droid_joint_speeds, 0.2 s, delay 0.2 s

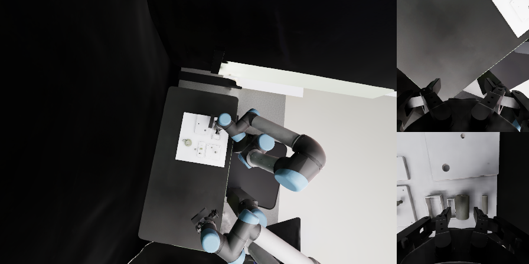R joints -217 -103 145 -132 -90 -33, 317 -321 70, 1 0 -100, -8 -100 0, 45. L joints -205 -117 117 -89 -89 17, 326 253 293, -1 2 -100, -67 -74 -1, 85. Camera 434 -82 1293, 2 -14 -99, -99 -16 0

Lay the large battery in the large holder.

[-0.32, 0.29, 0.02, -0.01, 0.36, -0.40, 0.47, 0.00, 0.00, 0.00, 0.00, 0.00, 0.00, 0.00]
